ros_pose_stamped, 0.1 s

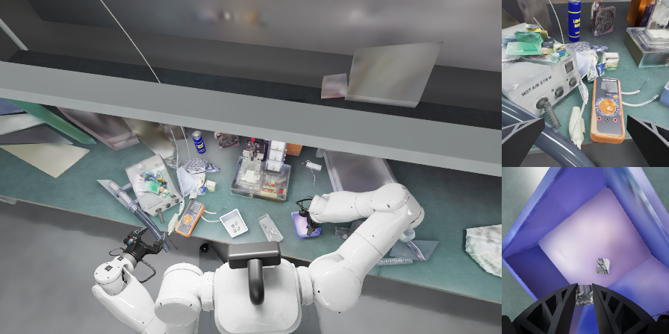R 279 -291 62, 0 1 -100, 85 -53 0, 14. L 258 421 212, 76 -29 -58, -35 -94 1, 90. Camera -42 0 1273, 49 -1 -87, -6 -100 -2
right_pose: {position: {x: 0.2787, y: -0.2907, z: 0.0620}, orientation: {x: -0.874, y: -0.486, z: -0.003, w: 0.003}}
right_gripper: {position: 0.0142}
left_pose: {position: {x: 0.2579, y: 0.4209, z: 0.2121}, orientation: {x: 0.876, y: -0.155, z: 0.449, w: 0.084}}
left_gripper: {position: 0.0898}

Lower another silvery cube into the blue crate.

right_pose: {position: {x: 0.2782, y: -0.2919, z: 0.0280}, orientation: {x: -0.873, y: -0.488, z: 0.000, w: 0.002}}
right_gripper: {position: 0.0000}
